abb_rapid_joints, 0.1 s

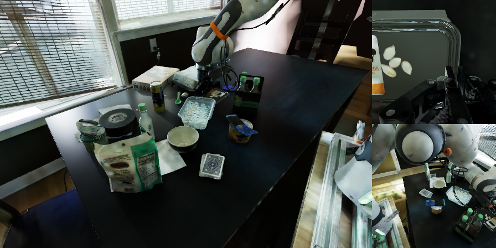R joints -24 49 5 -92 -4 141 -12, 653 -224 17, 2 1 -100, 7 100 1, 12. Camera 192 502 480, 51 -63 -59, -79 -61 -4
MoveAbsJ [-23.5,48.8,4.8,-92.1,-4.4,141.5,-12.1], vmax, fine, tool0;
g_MoveTo 11.9;

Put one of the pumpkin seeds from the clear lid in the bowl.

MoveAbsJ [-21.3,46.9,2.8,-95.2,-3.6,142.3,-5.2], vmax, fine, tool0;
g_MoveTo 0.3;
